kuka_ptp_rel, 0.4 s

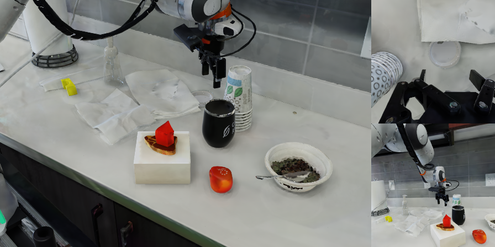R joints -9 45 11 -84 -11 128 29, 721 -10 64, 0 0 -100, 41 91 0, 84. Camera -157 -792 687, 58 59 -55, 72 -70 1

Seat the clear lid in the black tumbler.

PTP_REL {A1 0.37, A2 2.74, A3 -0.59, A4 0.10, A5 -0.34, A6 2.60, A7 0.19}
